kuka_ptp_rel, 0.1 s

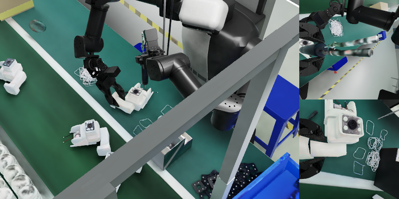R joints 87 -115 -36 -86 -25 -27 40, 295 -296 48, -16 52 -84, 95 32 1, 43. L joints 84 160 93 -121 83 41 -17, 196 -219 371, -33 -71 -62, -90 43 -1, 34. Camera 928 627 1545, -40 -45 -80, -74 67 0

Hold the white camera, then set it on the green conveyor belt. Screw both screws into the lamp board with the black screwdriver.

R: GRIP(0.0)
L: PTP_REL {A1 0.10, A2 -2.90, A3 -0.11, A4 -3.62, A5 0.28, A6 0.27, A7 0.92}
L: GRIP(0.0)
